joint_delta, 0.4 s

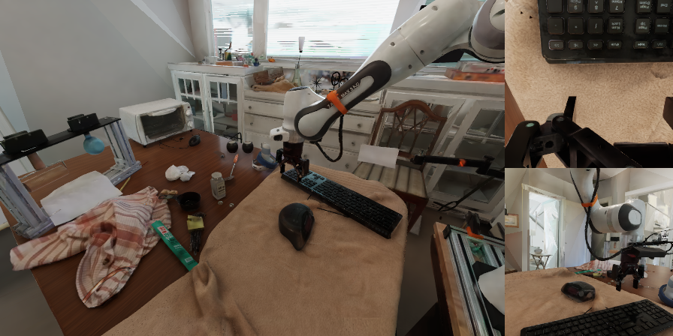R joints -30 37 19 -102 -18 136 -74, 633 -142 70, -2 1 -100, -95 30 2, 84. Camera 396 524 544, 45 -72 -53, -85 -53 0

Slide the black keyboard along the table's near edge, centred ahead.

R506524491510490523503501
